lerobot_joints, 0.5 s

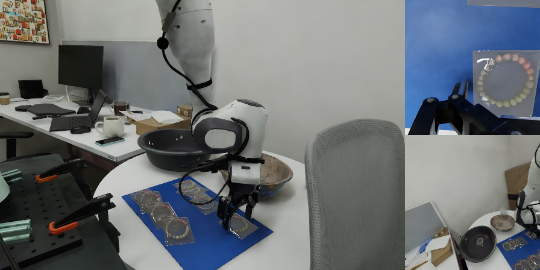R joints -6 57 -8 -109 25 165 56, 543 -168 11, 1 0 -100, 100 -1 1, 87. Camera 82 -538 447, 62 73 -30, 77 -63 5
{"j1.pos": -6.0, "j2.pos": 57.4, "j3.pos": -8.3, "j4.pos": -109.1, "j5.pos": 24.6, "j6.pos": 165.0, "j7.pos": 56.5, "grip.pos": 99}

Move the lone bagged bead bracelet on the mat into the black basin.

{"j1.pos": -5.8, "j2.pos": 57.4, "j3.pos": -8.6, "j4.pos": -109.1, "j5.pos": 24.5, "j6.pos": 164.8, "j7.pos": 56.6, "grip.pos": 54}
